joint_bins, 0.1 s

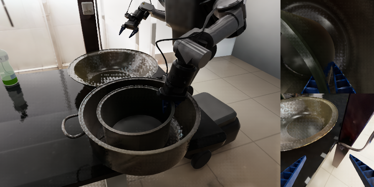R joints 34 -28 -54 -124 84 -73 37, 244 -415 196, 75 31 -59, 39 -92 2, 101. L joints -67 75 -76 -54 -64 -65 28, 452 453 119, 15 -18 -97, -94 27 -19, 20. Camera 857 947 613, -41 -73 -54, -88 48 1

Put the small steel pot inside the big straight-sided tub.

128 128 128 128 128 128 128 255 128 128 127 128 127 129 127 96
